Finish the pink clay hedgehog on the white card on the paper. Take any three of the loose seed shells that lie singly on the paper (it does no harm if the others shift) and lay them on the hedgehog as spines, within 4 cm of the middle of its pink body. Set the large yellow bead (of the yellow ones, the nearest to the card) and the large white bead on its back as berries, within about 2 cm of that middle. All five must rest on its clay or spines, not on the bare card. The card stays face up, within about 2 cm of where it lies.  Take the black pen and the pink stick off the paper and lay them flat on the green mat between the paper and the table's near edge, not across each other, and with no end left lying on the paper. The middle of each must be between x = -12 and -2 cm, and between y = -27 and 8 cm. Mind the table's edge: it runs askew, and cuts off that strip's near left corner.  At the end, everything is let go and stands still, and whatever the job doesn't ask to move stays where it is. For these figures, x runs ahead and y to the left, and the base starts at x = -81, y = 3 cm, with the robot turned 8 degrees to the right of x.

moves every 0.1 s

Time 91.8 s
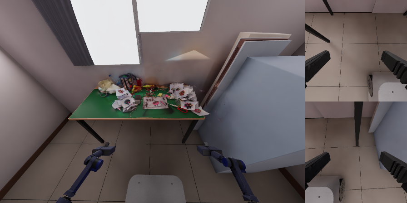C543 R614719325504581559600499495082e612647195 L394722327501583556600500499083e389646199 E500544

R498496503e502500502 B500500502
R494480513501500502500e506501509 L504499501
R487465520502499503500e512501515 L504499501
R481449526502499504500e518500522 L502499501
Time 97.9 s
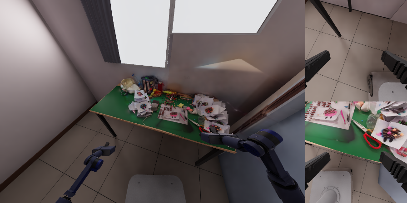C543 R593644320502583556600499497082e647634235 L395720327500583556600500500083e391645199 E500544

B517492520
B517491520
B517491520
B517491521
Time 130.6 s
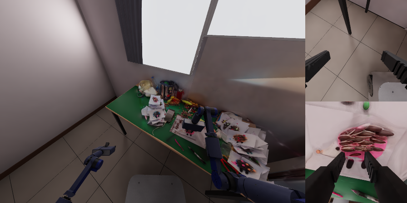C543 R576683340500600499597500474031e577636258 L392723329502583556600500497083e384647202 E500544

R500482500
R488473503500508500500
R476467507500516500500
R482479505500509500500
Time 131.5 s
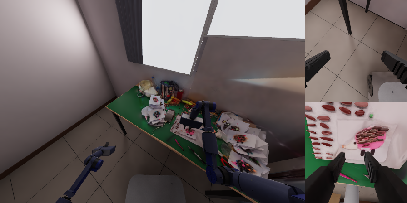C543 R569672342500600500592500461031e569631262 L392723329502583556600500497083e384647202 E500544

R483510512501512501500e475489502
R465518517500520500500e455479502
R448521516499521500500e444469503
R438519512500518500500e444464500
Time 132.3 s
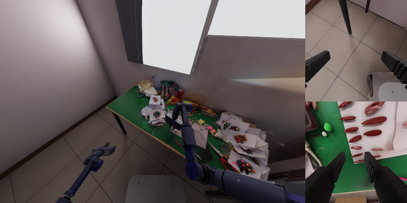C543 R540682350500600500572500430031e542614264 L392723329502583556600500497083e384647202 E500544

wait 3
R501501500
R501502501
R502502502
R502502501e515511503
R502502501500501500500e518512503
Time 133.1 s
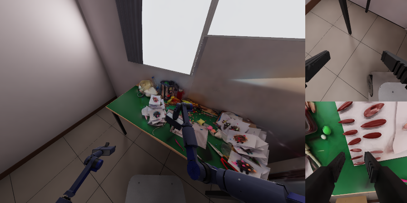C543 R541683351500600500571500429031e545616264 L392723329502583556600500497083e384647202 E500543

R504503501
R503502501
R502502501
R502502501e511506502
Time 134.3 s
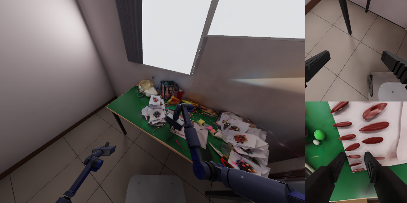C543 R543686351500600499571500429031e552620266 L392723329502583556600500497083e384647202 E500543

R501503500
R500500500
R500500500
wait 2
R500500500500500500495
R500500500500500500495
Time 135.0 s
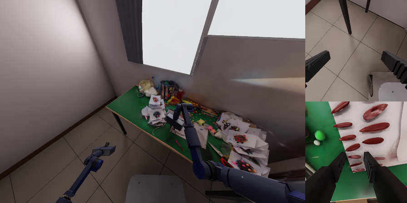C543 R543686352500600499571500429028e553620266 L392723329502583556600500497083e384647202 E500543

R500500500500500500495
R500500500500500500495
R500500500500500500495
R500500500500500500495
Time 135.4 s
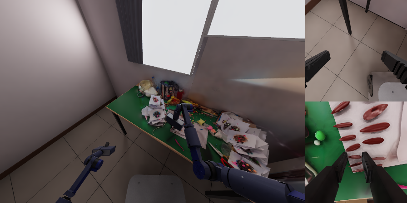C543 R543686352500600500571500429022e553621266 L392723329502583556600500497083e384647202 E500543

R500500500500500500495
R500500500500500500495
R500500500500500500495
R500500500500500500495
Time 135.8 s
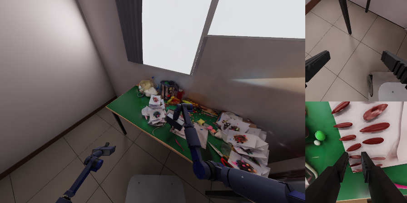C543 R543686352500600500571500429020e553620266 L392723329502583556600500497083e384647202 E500543

R500500500500500500495
R500491500500500500509
R500482500
R512473497500492500500
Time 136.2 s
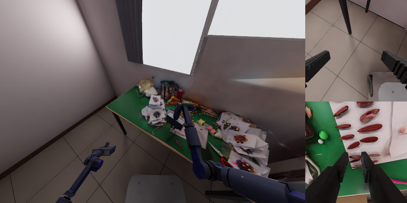C543 R544681351500600499572499431020e553620266 L392723329502583556600500497083e384647202 E500544

R523467494500484500500
R516480496500490500500
R504495499
hold
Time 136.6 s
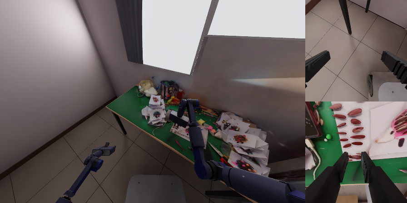C543 R549674350500600500580500440020e556622266 L392723329502583556600500497083e384647201 E500544

hold
R508503499500498500500e506505498
R530509495500493501500e522516496
R554514489500486501500e540527491
R568515483500482500500e554532487
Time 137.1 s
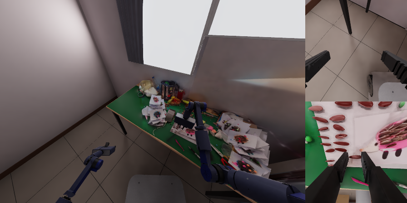C543 R563678346499600500589501454020e566629263 L392723329502583556600500497083e384647202 E500543

R567512479500480499500e557530484
R557508480500481498500e551523484
R536504486500487499500e533514489
R515501494501495500500e514506494
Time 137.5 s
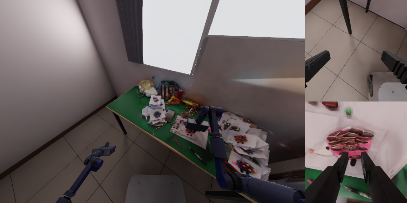C543 R583681339500600499597500474020e583637258 L392723329502583556600500497083e384647202 E500543

R503500499
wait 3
R500501500
R500503499499500499500
R501503499
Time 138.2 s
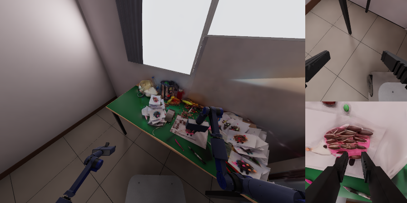C543 R583681338500600499597500475020e584638257 L392723329502583556600500497083e384647202 E500543

R501502500
R501502500
R500503500
R500503500
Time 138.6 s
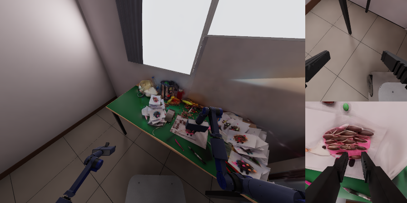C543 R583682338500600499597499475020e584638257 L392723329502583556600500497083e384647202 E500543

R500503500
R500503500
R500502500
hold
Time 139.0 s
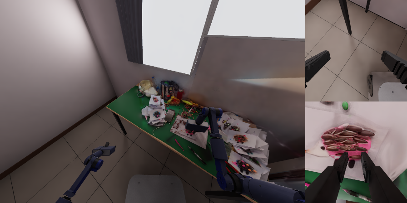C543 R583683338500600499597499475020e584638257 L392723329502583556600500497083e384647202 E500543

hold
hold
R500500500500501500515
R500500500500501500515
R500500500500500500507
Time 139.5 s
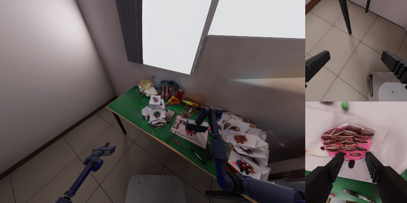C543 R583683338500600499597499474035e584638257 L392723329502583556600500497083e384647202 E500543

hold
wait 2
R500491500
R500482500
R488473502500503500500
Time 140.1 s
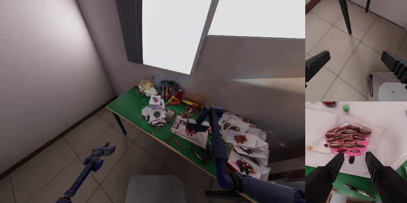C543 R582679338501600498596499473035e583637258 L392723329502583556600500497083e384647202 E500543

R476467504500505500500
R483479504501503501500
R495493502
hold
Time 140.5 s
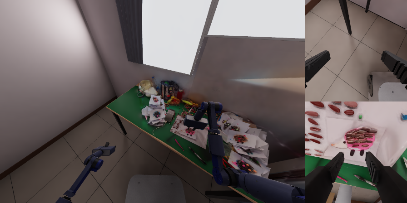C543 R576671339500600500596500470035e578634261 L392723329502583556600500497083e384647202 E500543

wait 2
R491505503500502500500e491497501
R466516510499505500500e469490502
R435524515499507501500e446480502
R414524513500507501500e435473500
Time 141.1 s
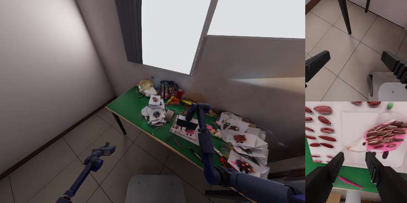C543 R559679344500600499592499461035e566630262 L392723329502583556600500497083e384647201 E500543

R414517507501504500500e441471497
R438508503e461478498
R473502501e484490500
R495500500
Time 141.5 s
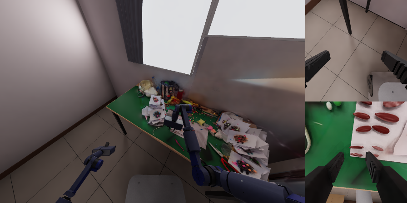C543 R538682346500600500592500460035e551622262 L392723329502583556600500497083e384647202 E500543

hold
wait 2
R501500501
R501501502
R502502502
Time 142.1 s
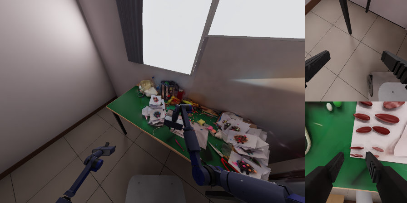C543 R539683347500600500592500460035e551622262 L392723329502583556600500497083e384647202 E500543

R502501502
R502501502e508502504
R502501503e509503504
R503502503
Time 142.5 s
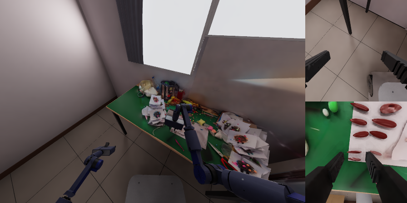C543 R540683348500600500591500459035e553623263 L392723329502583556600500497083e384647202 E500543

R502502502
R501502502
R501501502
R501501501
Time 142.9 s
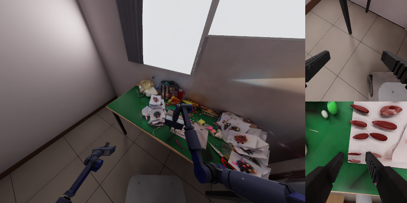C543 R541684348500600500592499460035e554623263 L392723329502583556600500497083e384647202 E500543

R501503501
R500503501
R500503500
R500503500e506503501
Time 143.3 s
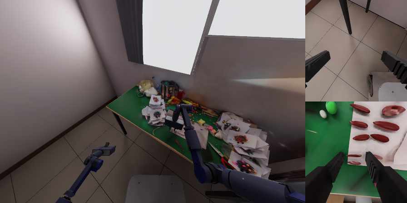C543 R541685348501600500592499460035e554623263 L392723329502583556600500497083e384647202 E500543

R500503500e507503502
R501503500
R500502500
R500503500
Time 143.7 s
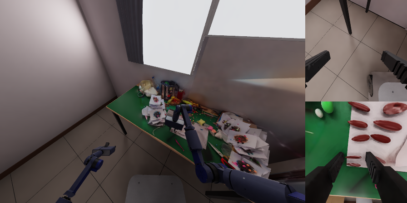C543 R541686349500600500591500459035e556624264 L392723329502583556600500497083e384647202 E500543

R500500500
R500500500
hold
R500500500
R500498500
hold
R500500500500500500495
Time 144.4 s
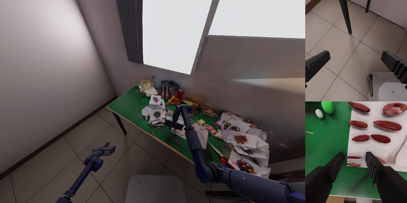C543 R541686349500600500591500459034e556624264 L392723329502583556600500497083e384647202 E500543

R500500500500500500495
R500500500500500500495
R500500500500500500495
R500500500500500500495
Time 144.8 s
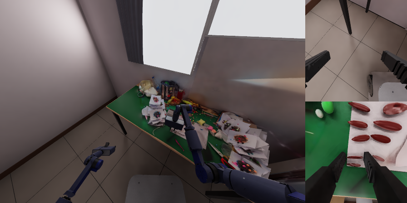C543 R541686349500600500591500459028e556624264 L392723329502583556600500497083e384647202 E500543

R500500500500500500495
R500500500500500500495
R500500500500500500495
R500500500500500500495
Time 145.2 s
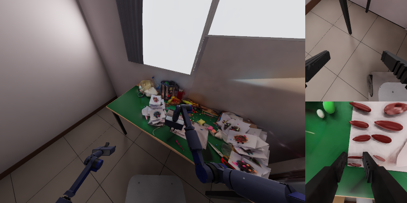C543 R541686349500600500591500459025e556624264 L392723329502583556600500497083e384647202 E500543

R500500500500500500495
R500500500500500500509
R500491500
R500482500
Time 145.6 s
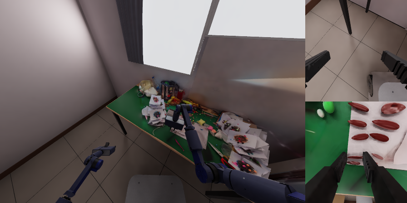C543 R541684348500600499591500459025e556624264 L392723329502583556600500497083e384647202 E500543

R509477500500499500500
R517475500500497500500
R520475501500497500500
R520476501500497500500
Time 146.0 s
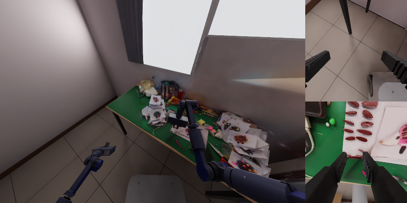C543 R547674348500600499593499463025e558624265 L392723329502583556600500497083e384647202 E500543

R512486501
R504496501
hold
hold
R521509500500498500500e516508500
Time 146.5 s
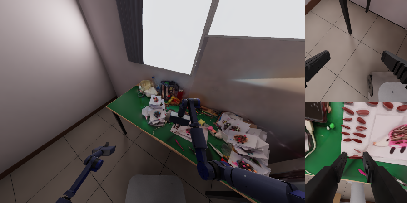C543 R550672348500600500594500465025e562625266 L392723329502583556600500497083e384647202 E500543

R570525501499494500500e551524499
R607530499500492500500e579531497
R593520497501494499500e569523494
R543508498500497499500e532509496
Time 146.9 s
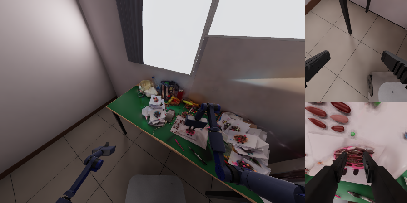C543 R585681346501600499596499473025e584634264 L392723329502583556600500497083e384647202 E500543

R509501500
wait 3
R499501500
R499503500
R499503501
R499503501
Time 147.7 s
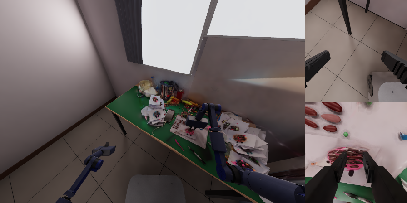C543 R585682346500600499597499474025e585634264 L392723329502583556600500497083e384647202 E500543

R499503500
R499503500
R500503500
R500503500
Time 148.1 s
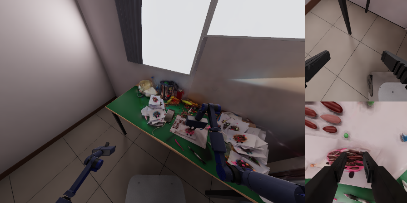C543 R585682347500600499597499474025e585634264 L392723329502583556600500497083e384647202 E500543

R499503500
hold
hold
hold
hold
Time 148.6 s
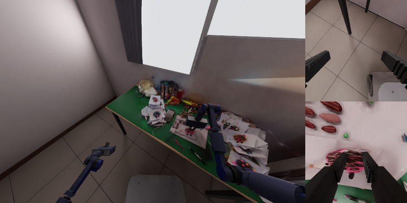C543 R585683347500600499597499474025e585634263 L392723329502583556600500497083e384647202 E500543

R500500500501500500514
R500500500501500500506
hold
hold
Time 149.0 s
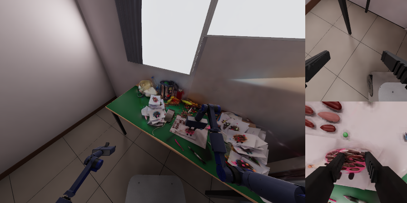C543 R585683346500600500597500475032e585634263 L392723329502583556600500497083e384647202 E500543

hold
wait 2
R500491500
R500482500
R504474513503500499500
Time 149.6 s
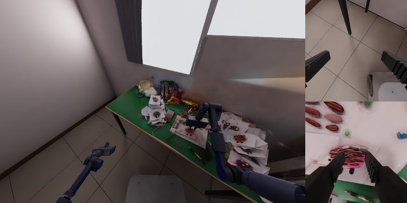C543 R585679347500600500597500474032e586634264 L392723329502583556600500497083e384647202 E500543

R508469525507500498500
R509467529508500498500
R510468529508500498500
R510468530508500498500
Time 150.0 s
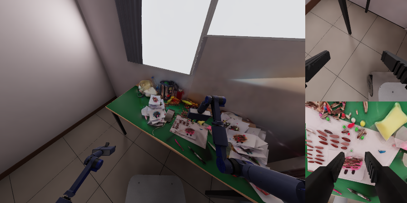C543 R588665358503599511597500474032e587629271 L392723329502583556600500497083e384647202 E500543

R510468529508500498500
R506481517505500499500
R502494505
hold
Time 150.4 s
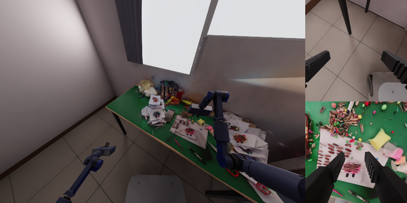C543 R591658365505598518597500475032e588626275 L392723329502583556600500497083e384647202 E500543

hold
R505504504499502500500e497497503
R516515512497508501500e489490510
R523528517494513502500e481482516
R519539514492513503500e475476520
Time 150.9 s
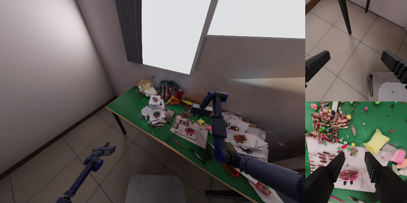C543 R598668369505599510593499462032e583621279 L392723329502583556600500497083e384647202 E500543

R506544506490510504500e474474519
R493540499491506504500e478476516
R489525498494502503500e486484510
R494510499498501502500e495493504
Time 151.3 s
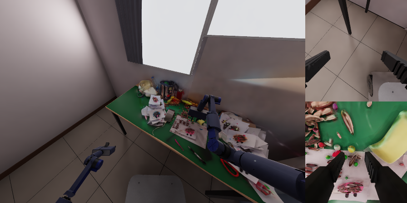C543 R597681369501600499589499455032e576614285 L392723329502583556600500497083e384647202 E500543

hold
hold
hold
hold
R499501501500500500495
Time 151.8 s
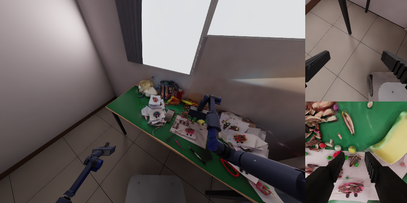C543 R597681369500600500589500455031e576613285 L392723329502583556600500497083e384647202 E500543

R499501502499500500495
R499501502499500500495
R499501502500500500495
R500502502500500500495
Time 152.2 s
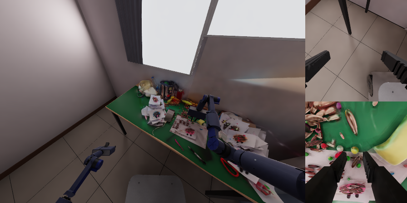C543 R596682370500600499589500455025e576612286 L392723329502583556600500497083e384647202 E500543

R500502503500500500495
R500502503500500500495
R500502502500500500495
R500501502
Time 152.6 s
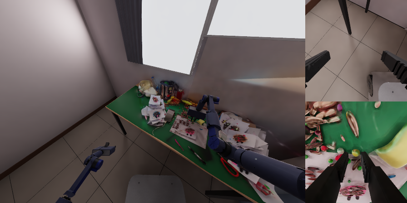C543 R596683371500600499590500455019e577612287 L392723329502583556600500497083e384647202 E500543

R500501501
R500503500
R500503500
R500503500
